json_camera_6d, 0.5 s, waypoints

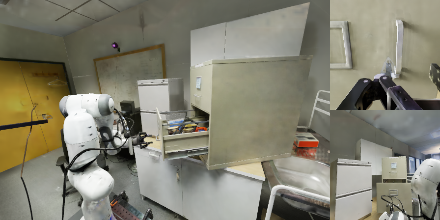R -101 239 986, 98 -8 18, 4 97 23, 53. Camera 670, -6 -97 -24
{"arm": {"position": [-0.101, 0.239, 0.986], "rotation": [0.190, 0.217, -0.957, 0.043, 0.972, 0.229], "gripper": 0.053}}

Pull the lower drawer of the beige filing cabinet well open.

{"arm": {"position": [-0.127, 0.235, 0.966], "rotation": [0.150, 0.227, -0.962, 0.063, 0.969, 0.238], "gripper": 0.083}}
